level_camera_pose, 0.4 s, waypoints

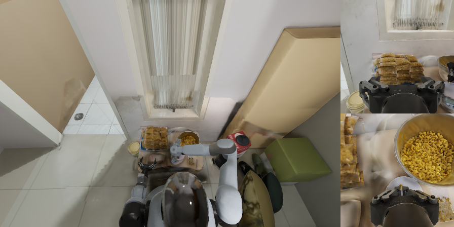R 53 1247 585, 7 91 40, 99 0 -17, 6. L -189 1128 477, 11 29 95, 99 2 -12, 102. Camera 1312, -1 77 64, 100 2 0
R513812396507591540599500483006 L453782369511529595599502488102

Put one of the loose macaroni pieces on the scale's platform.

R514816396507591540599500483002
